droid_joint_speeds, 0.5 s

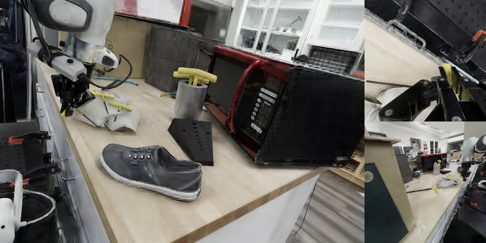R joints 37 -41 -58 -168 -30 125 -24, 260 -19 43, -19 19 -96, -55 80 26, 14. Camera 144 -657 307, 61 70 -38, 79 -59 18

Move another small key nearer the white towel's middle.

[0.61, 0.73, -0.06, 0.59, 0.47, -0.51, 0.08, 1.00]
